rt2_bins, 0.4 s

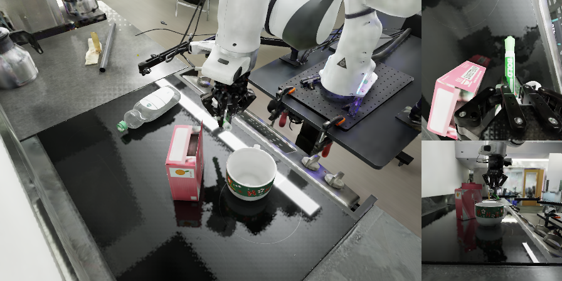R 549 -22 139, 6 -6 -100, -91 40 -8, 17. Camera 903 362 634, -42 -53 -74, -78 63 0

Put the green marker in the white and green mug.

0 140 167 144 160 116 108 254
